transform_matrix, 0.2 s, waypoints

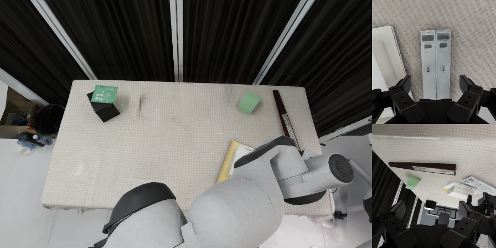R 489 -673 200, 16 82 -54, -98 6 -20, 85. L 320 -375 67, 0 1 -100, -53 -85 0, 78. Camera 234 -2 863, 36 0 -93, 4 -100 2
right matrix: 0.131 -0.978 0.162 0.489 -0.563 0.061 0.824 -0.673 -0.816 -0.199 -0.542 0.200; gripper: 0.085
left matrix: 0.847 -0.531 -0.004 0.320 -0.531 -0.847 0.007 -0.375 -0.007 -0.004 -1.000 0.067; gripper: 0.078

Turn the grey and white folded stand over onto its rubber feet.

right matrix: 0.142 -0.976 0.164 0.491 -0.563 0.057 0.825 -0.672 -0.814 -0.209 -0.541 0.202
left matrix: 0.849 -0.528 -0.007 0.321 -0.528 -0.849 0.001 -0.375 -0.006 0.003 -1.000 0.069
